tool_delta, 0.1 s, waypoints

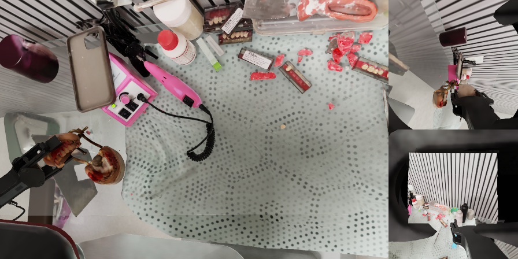R 230 494 73, -26 58 77, 94 -1 33, 66. L -446 612 40, 67 41 62, 29 -91 29, 60. Camera 727, -31 94 11, 95 32 0

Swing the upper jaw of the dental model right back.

L509504499497492485496
